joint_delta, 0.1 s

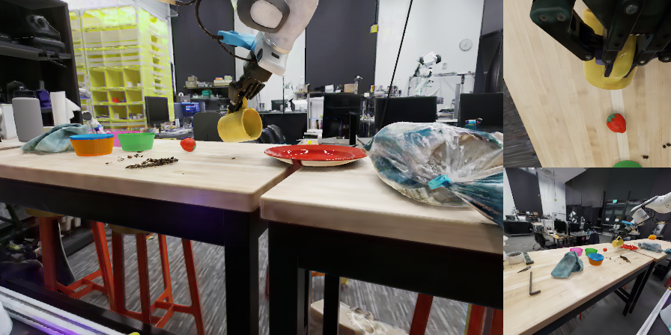R joints -26 15 -9 -96 45 95 55, 585 -188 138, 23 64 -73, -97 23 -11, 17. Camera -183 -552 144, 91 37 -21, 38 -93 -1

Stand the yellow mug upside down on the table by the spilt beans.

R495489503450574493559483
